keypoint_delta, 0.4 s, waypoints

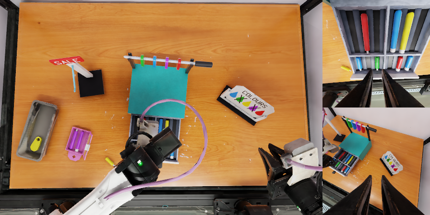R 258 474 -64, -25 72 65, 94 0 35, 18. L -35 656 -86, 1 100 0, 100 -1 -9, 18. Camera 755, 2 100 8, 100 -2 0

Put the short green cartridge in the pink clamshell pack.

R500500500504500502496500498 L500517494503500499494499501
